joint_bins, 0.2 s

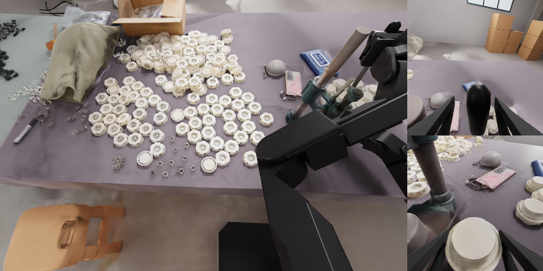R joints -28 20 21 -69 -28 25 23, 587 -142 69, 74 56 -37, 60 -80 -1, 63. L joints 66 3 -56 79 36 50 -39, 637 -79 404, 96 -25 -12, -23 -96 14, 51. Camera 191 357 699, 44 5 -90, 5 -100 -3

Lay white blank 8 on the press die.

157 135 119 81 125 111 146 57 128 128 128 128 128 128 128 132
